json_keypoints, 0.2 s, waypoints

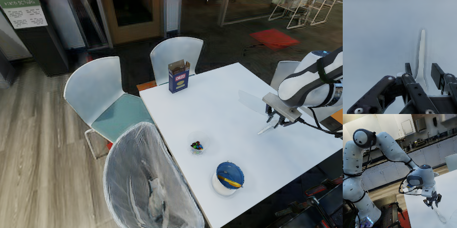R 503 -68 65, -2 0 -100, 100 9 -2, 35. Camera 294 569 662, 58 -30 -76, -44 -90 2
{"arm": {"points": [505.4, -68.1, 185.2, 475.4, -70.7, 65.8, 530.5, -65.9, 64.7]}}

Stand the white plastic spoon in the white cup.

{"arm": {"points": [505.5, -69.2, 183.5, 477.2, -71.8, 63.7, 532.2, -67.0, 63.3]}}
